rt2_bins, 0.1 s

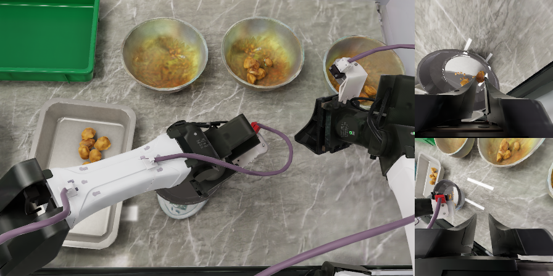R 292 -260 161, 54 49 -69, 39 -87 -32, 29. L 221 -68 61, 16 -24 -96, -85 -52 -1, 18. Camera 3 -10 848, 37 -8 -93, -2 -100 8

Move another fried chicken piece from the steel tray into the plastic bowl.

0 128 128 128 128 128 128 160 129 137 142 129 129 135 167
